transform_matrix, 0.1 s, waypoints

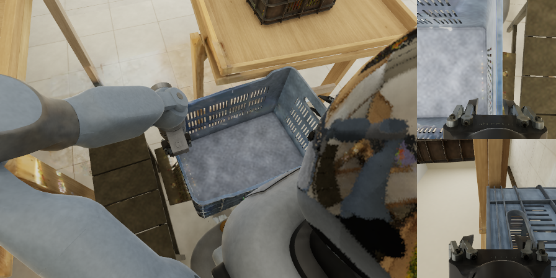R 305 -475 300, 91 42 -1, -3 3 -100, 72. L 396 65 276, 3 0 -100, 18 98 0, 44. Camera 69 142 1042, 38 -23 -90, -51 -86 0
right matrix: 0.418 -0.028 0.908 0.305 -0.908 0.033 0.419 -0.475 -0.042 -0.999 -0.011 0.300; gripper: 0.072
left matrix: -0.982 0.184 0.030 0.396 0.184 0.983 -0.003 0.065 -0.030 0.002 -1.000 0.276; gripper: 0.044

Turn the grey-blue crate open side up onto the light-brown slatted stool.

right matrix: 0.404 -0.131 0.905 0.255 -0.914 -0.017 0.406 -0.500 -0.038 -0.991 -0.126 0.298
left matrix: -0.984 0.177 0.025 0.393 0.178 0.984 0.009 0.068 -0.023 0.013 -1.000 0.341; gripper: 0.045
